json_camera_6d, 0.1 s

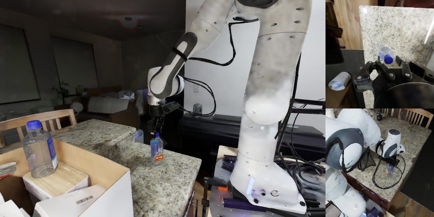R -33 141 715, 0 97 24, -44 22 -87, 60. Camera 478, -2 -97 -24
{"arm": {"position": [-0.033, 0.141, 0.715], "rotation": [0.898, 0.105, -0.428, -0.441, 0.218, -0.871], "gripper": 0.060}}

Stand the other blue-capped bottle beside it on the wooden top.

{"arm": {"position": [-0.032, 0.140, 0.713], "rotation": [0.898, 0.104, -0.428, -0.441, 0.218, -0.871], "gripper": 0.060}}
